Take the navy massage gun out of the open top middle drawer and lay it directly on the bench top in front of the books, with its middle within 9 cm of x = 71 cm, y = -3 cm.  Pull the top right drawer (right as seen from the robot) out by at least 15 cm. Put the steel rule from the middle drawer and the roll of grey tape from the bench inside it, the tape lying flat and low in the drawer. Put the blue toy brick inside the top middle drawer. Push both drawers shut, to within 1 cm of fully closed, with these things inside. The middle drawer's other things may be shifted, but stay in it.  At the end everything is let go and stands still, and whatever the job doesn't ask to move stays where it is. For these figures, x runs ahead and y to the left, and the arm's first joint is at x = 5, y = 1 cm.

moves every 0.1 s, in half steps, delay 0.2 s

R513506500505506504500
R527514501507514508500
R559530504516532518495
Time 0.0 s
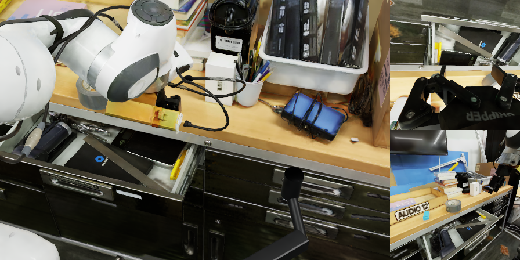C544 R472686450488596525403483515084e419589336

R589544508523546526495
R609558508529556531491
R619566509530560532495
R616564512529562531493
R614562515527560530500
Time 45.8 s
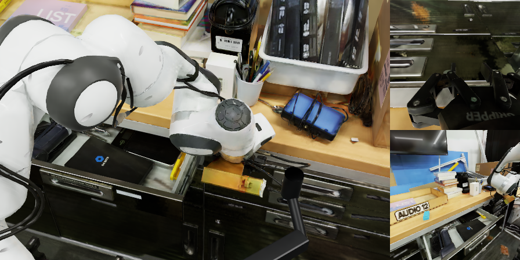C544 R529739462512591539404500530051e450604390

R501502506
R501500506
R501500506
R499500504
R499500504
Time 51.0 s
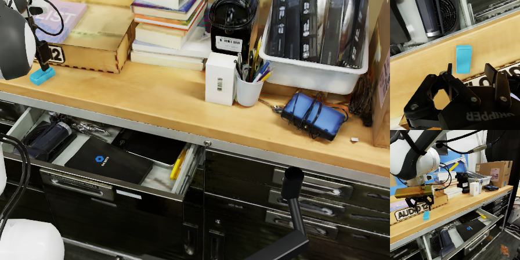C544 R392702523507599508420501560063e411603404

R501496496
R500498497
R501498496
hold
R501502496
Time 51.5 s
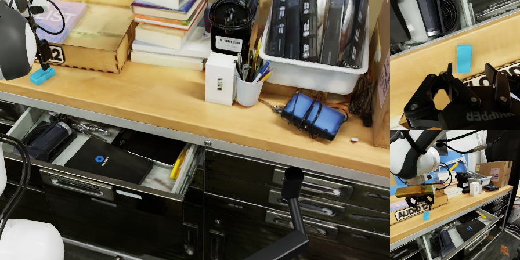C544 R392702523507599508420501560063e412603403

R501502496
R500502497
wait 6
R503512500
R506524499502498501500
R506540502
R507552508
R506552512
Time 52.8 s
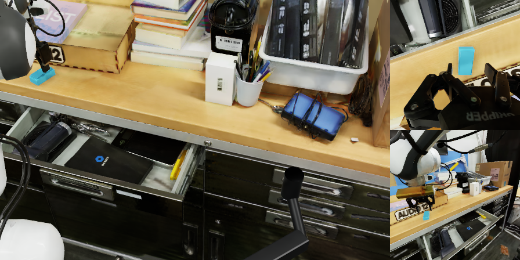C544 R392704521507600507419502559063e412603403

R503548515
R502536520
R501524521
R501514521503500500460
R501510521503500500460
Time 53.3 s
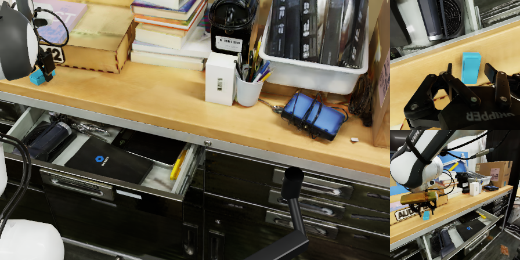C544 R393710520507600507419502559063e412603404

R501510521502500501460
R499510520502500501460
R499508517502500501460
R497504513502500501468
R497492510502500501469
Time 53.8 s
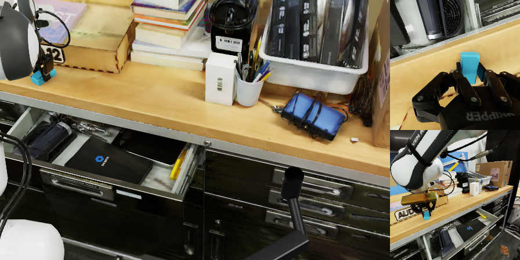C544 R394711521507599507419501559032e412604405

R495480509500500500469
R494458498
R492438488
R490438477
R491442467
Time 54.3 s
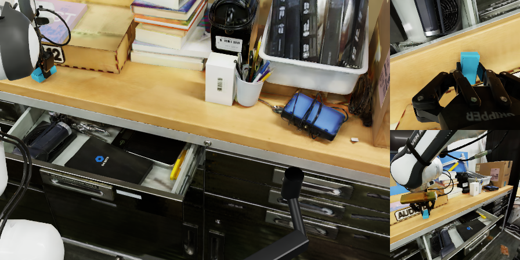C544 R393708524507599510419500559032e412604405

R492456468
R494470469
R495482471
R495486471
R494488472
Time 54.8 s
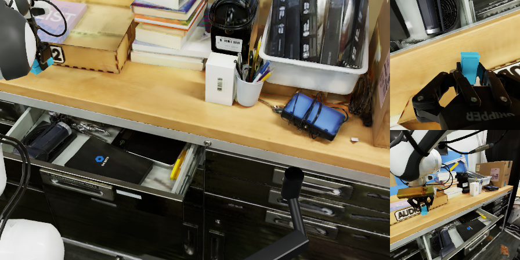C544 R393702523507599510419500559032e412602403

R494488472
R495486475
R495488481
R499494486
R500500490
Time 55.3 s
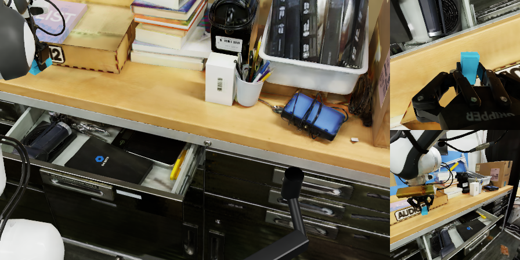C544 R392701521507599508419501559032e412602402

R501504496
R502504501
R502502504
R501500506
R501500506
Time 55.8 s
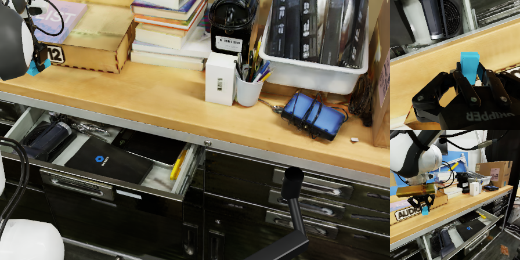C544 R392701519507599507419501559032e412600400

R501500506
R501500506
R501500506
R501500506
R501500506
R506500492
R512500479502498501490
R528498440503496503490
R544496404505494504490
R563498368505494504490
R579498345505494504490
R597512339505492504490
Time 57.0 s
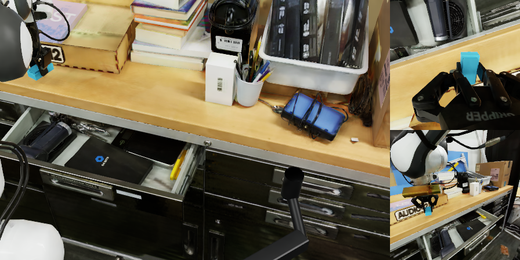C544 R397701512505600508418499557032e413597393

R610526342505492504490
R620544355505492504490
R624556369506494502490
R620566386506494502490
R616574398506494502490
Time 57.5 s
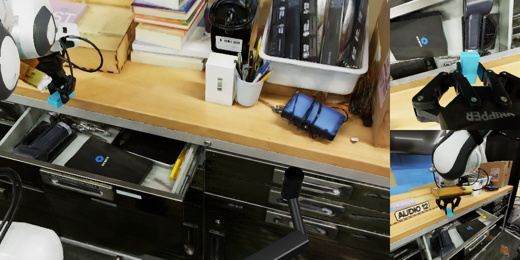C544 R418707487502600509416496553032e417589375

R593588421506494502490
R573602438504494501490
R543608463
R524614483
R510602500
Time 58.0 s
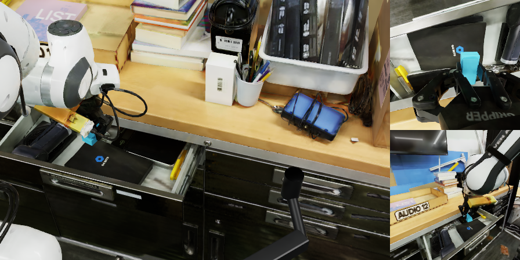C544 R437723471500599512414494551032e420589371

R504588508
R503566513
R503550513
R503530513
R501516514
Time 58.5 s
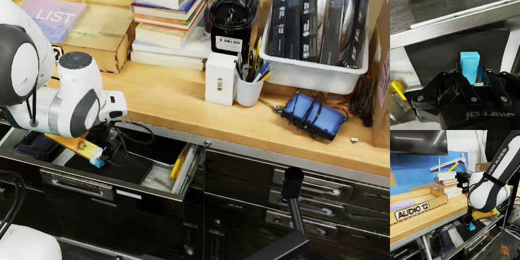C544 R438738469500599512414494551032e422591381

R501508514
R501504514
R501504514
R501504514
R501504514
R501506511
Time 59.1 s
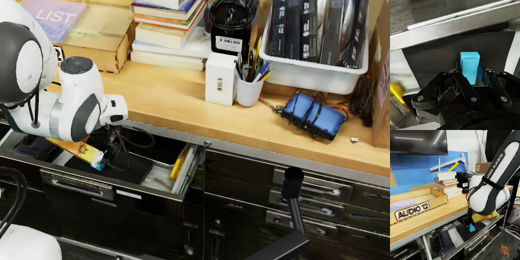C544 R438740469500599512414494550032e422592383

R501506508
R499504504
hold
hold
hold
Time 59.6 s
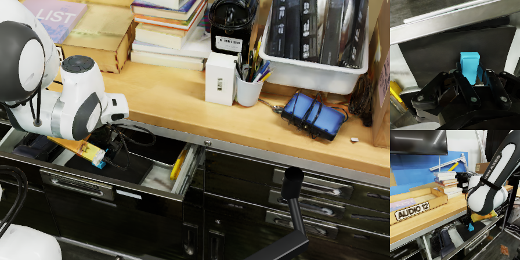C544 R438740471500599512414494550032e422593385

hold
R498500499500500500524
R498500499500500500524
R498500499500500500524
R498498499500502500516
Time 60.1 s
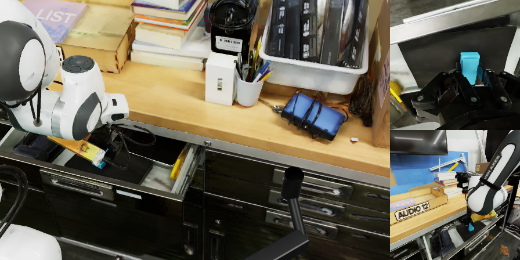C544 R438740471500599512414494550039e422593385

R501484498500502500507
R505470497
R494448501500502500506
R482428503498502499506
R439420512495502496522
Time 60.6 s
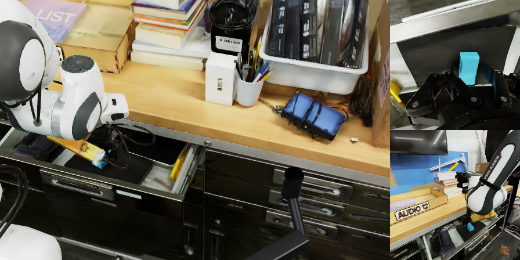C544 R438739472500599513414494550057e422592384

R399420524493502492518
R361440529492502491520
R343462532492502491511
R350486530492504494500
R364502529492504494500
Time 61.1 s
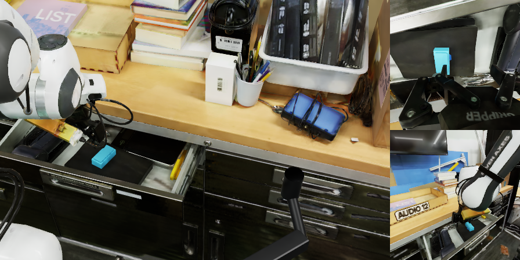C544 R419729478502599512413496549085e418591380

R393516527492506494500
R417524526493506492500
R448524520495506493500
R470522515495504493500
R491512508495504493500
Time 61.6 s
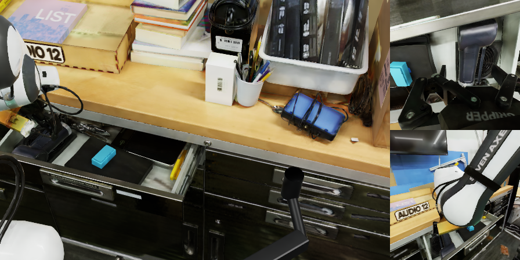C544 R396730483503599511413497549085e414593385

R501504506497504495500
R506498502497504495500
R506496499497504495500
R507496498498504493500
R508496496497504495500
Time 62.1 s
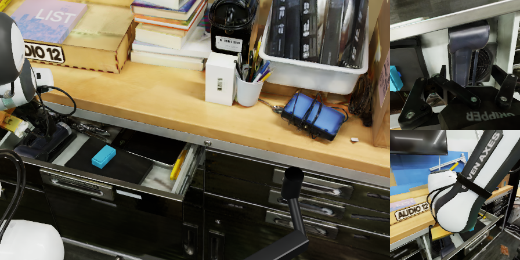C544 R394733484503599510413498549085e413594389

R505496497497502495500
R505496497
R504498498
R504498498
hold
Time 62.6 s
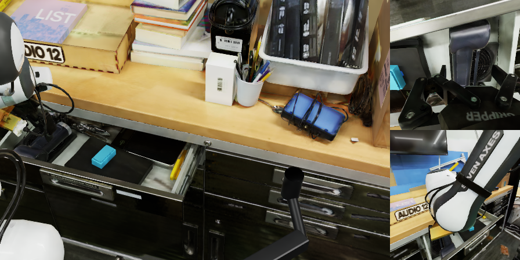C544 R394732484505600508414501550085e413594389

hold
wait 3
R504508501500498500500
R509518502500494500500
R509536502
R507554503
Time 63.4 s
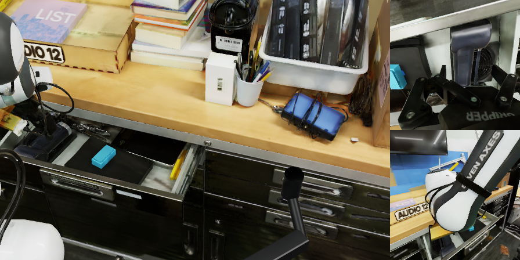C544 R395732484506599508414501550085e413595390

R504566508
R500572513
R497564513
R495552516
R493532515505500504500
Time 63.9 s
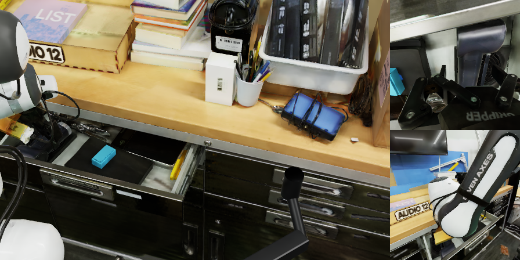C544 R397741483507600506412503548085e413597394

R492518517505500504500
R491508514506500502460
R493506512506500502460
R494506511506500502460
R494506511505500504460
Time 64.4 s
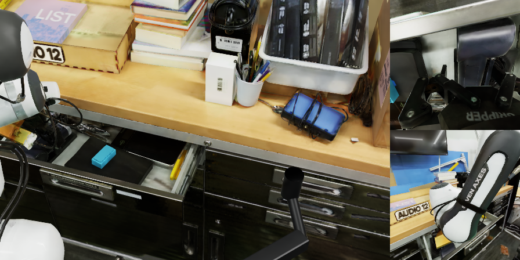C544 R397745484507600507412503548072e413599398

R495506506503500503460
R497506503502500501460
R497490500499500504460
R497474500495500506460
R497464500492500507460
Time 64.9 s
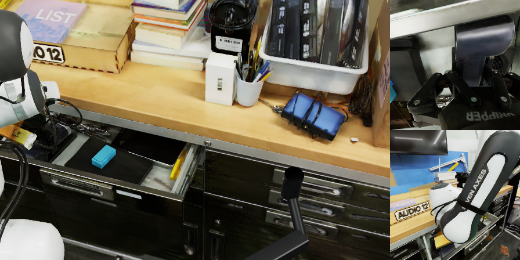C544 R397745485506599508412502548048e413599398

R497454500492500507490
R500456500492498504490
R500458497495496503490
R501462496496504502490
R501464493496514502490
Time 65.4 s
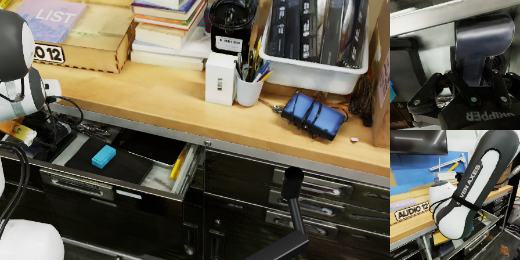C544 R396743486504600506413500549048e413599398

R503464493496530502490
R502462494496544502490
R504462495497554500490
R504460495497558500490
R502460494497560500490
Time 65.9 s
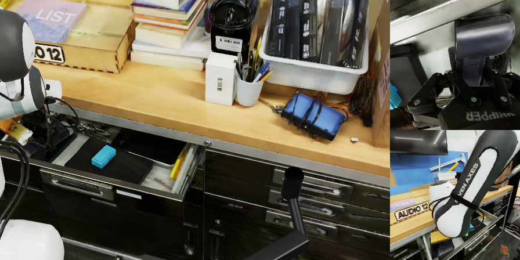C544 R396743486503600505421500562048e413599398

R502460494496562499490
R511458493496560499490
R516456493498558499490
R536444491500544497490
R553430486499532494490
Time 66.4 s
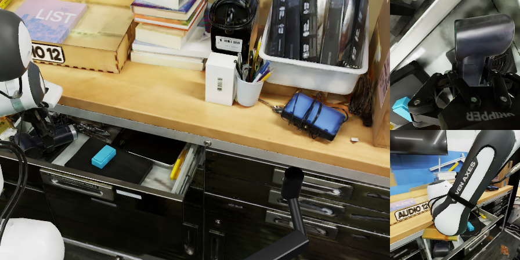C544 R398742486506600503453500588048e412599397

R560398474499518494490
R560370464499506494490
R549360455
R542360449500494497490
R530386450500492497490
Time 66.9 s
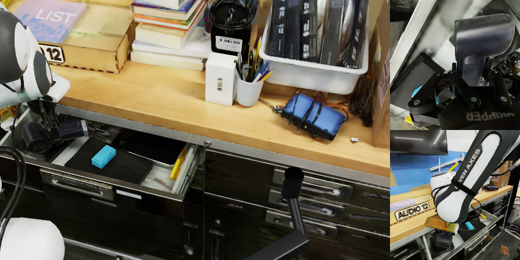C544 R407734486509600503465500594048e413596392

R523412452498492499490
R516442459497494500490
R510462465497494500490
R508472471497494500490
R507474475497494500490
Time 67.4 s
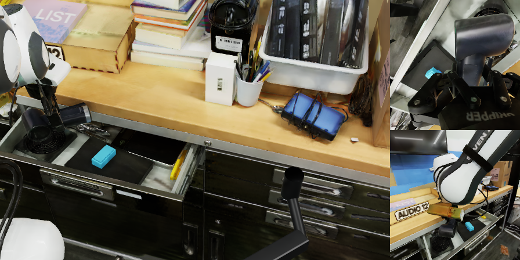C544 R411720483510599504464500593048e415591380

R508472478
R508470481
R507470482
R501476486
R498486490
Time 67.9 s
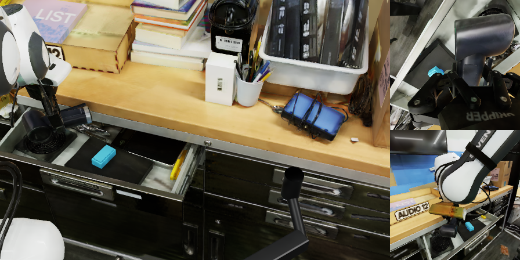C544 R412718481511599504462501592048e415590378

R494496495
R493504499
R496506502
R499506504
R501504506
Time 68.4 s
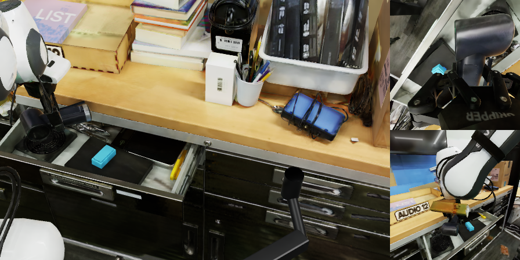C544 R412716479510599504461501592048e416589375

R499504507
R499504507
R499504507
R499504507
R499504507
R499502507
R498500509
R498498509
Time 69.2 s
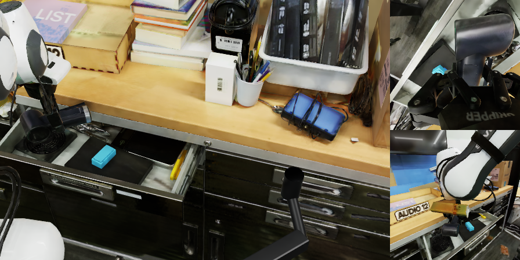C544 R412717479510599503461501592048e416589375

R499498507
hold
hold
hold
hold
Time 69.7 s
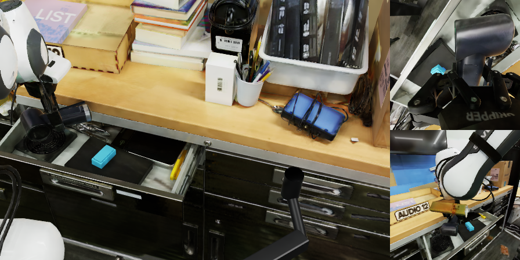C544 R412716480510599503461501592048e416589375

R510490498500502500490
R519480495
R546448491500504503490
R571418483497506503490
R605394487497508503490
R629382494497510503490
R642400515499512504490
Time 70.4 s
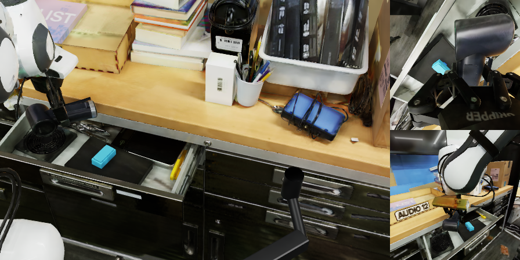C544 R420710481509600503464501593048e417589373

R647424534498512506490
R647456557496512505490
R645478576495512503490
R643496590493512505490
R641506599492510504490
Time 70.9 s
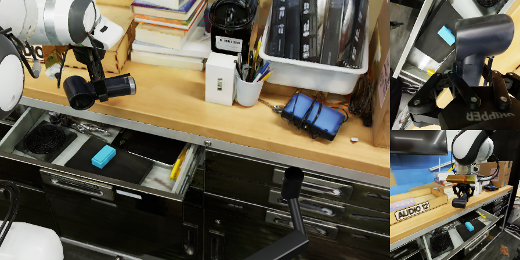C544 R448694487506600504472498596048e421590374

R631516593492510504490
R619524586492508504490
R586544565493506502490
R562560547494504501490
R534564528494502501490
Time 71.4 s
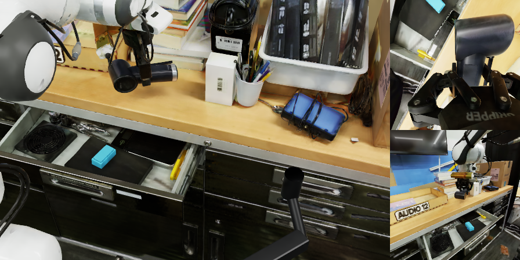C544 R471697502504600503478498597048e426596391

R520560516
R511546512
R509532508
R509516505
R509506502
